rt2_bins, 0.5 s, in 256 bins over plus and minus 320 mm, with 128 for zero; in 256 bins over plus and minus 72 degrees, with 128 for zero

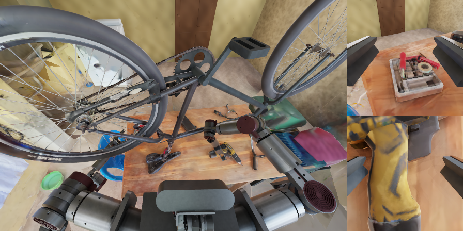R 381 -341 29, 9 -49 -87, -98 -18 0, 83. L 493 374 153, 90 -41 -15, -41 -91 0, 66. Camera -60 46 1019, 64 -1 -77, -1 -100 1

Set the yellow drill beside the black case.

0 128 127 125 128 128 128 0 128 128 128 128 128 128 51
